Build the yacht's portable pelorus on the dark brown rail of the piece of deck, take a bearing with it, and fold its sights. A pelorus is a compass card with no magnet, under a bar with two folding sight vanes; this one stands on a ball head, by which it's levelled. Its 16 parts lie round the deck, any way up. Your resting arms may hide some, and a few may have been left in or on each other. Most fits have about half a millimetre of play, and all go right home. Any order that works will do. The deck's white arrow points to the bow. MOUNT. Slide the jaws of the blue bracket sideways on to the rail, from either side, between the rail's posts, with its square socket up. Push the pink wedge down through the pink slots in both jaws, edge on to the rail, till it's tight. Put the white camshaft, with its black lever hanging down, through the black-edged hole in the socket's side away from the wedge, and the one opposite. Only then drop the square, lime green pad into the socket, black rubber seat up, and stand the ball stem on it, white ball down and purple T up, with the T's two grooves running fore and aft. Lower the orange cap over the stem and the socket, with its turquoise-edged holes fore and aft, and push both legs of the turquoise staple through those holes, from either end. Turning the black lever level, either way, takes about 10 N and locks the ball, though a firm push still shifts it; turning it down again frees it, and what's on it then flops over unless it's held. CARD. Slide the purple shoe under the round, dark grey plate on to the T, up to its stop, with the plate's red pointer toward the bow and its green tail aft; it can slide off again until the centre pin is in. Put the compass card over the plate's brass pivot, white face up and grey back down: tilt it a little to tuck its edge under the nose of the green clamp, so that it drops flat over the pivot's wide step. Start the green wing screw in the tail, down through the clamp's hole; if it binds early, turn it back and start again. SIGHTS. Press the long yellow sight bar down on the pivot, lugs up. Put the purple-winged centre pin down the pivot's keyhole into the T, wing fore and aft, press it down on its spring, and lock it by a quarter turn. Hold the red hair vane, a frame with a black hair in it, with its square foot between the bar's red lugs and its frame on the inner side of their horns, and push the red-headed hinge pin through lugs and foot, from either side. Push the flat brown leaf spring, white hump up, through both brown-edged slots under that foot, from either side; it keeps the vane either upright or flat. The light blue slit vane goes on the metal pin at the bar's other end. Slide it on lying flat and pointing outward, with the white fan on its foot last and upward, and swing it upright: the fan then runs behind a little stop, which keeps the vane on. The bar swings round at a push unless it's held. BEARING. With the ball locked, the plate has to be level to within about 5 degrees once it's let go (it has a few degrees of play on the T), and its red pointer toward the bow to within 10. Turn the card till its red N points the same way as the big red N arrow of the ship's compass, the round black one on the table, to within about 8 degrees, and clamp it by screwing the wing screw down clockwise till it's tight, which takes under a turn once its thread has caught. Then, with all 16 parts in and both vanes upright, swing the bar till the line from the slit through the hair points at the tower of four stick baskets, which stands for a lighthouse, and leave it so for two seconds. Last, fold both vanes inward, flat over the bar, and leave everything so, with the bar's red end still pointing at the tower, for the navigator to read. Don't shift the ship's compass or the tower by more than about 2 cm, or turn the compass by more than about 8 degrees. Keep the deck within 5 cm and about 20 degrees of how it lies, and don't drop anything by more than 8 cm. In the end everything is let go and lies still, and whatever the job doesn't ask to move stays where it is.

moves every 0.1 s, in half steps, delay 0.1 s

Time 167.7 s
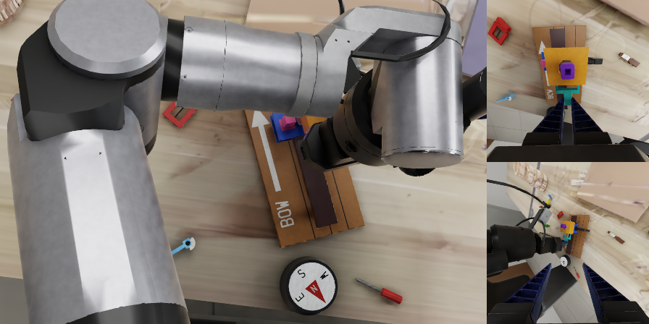C578 R584650290432574497568564534064e665594241 L552687282500600501597500525016e488608281

L497498510
L497498510
L497500510
L496500512
L496498512
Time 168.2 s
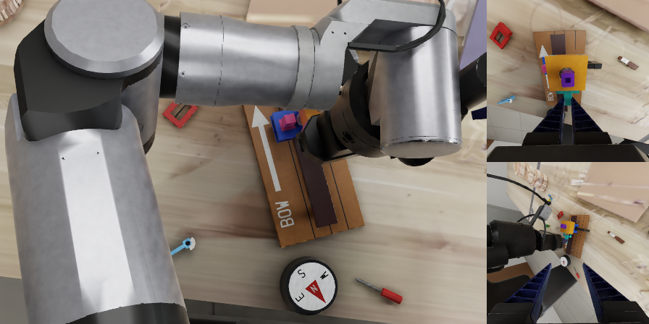C578 R584650290432574497568564534064e665594241 L552687284500600501597500525015e487607281

L496498510
L498498507
L498500507
L498500507
L498500505
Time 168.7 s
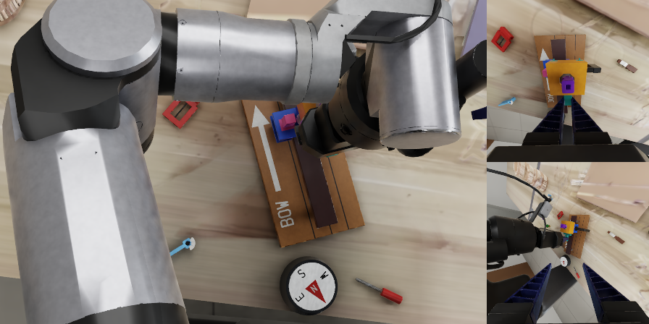C578 R584650290432574497568564534064e665594241 L551687286500600501597500526016e487607281

L499498503
hold
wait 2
L499500503500500500514
L499500503500500500508
L500500500500500500506
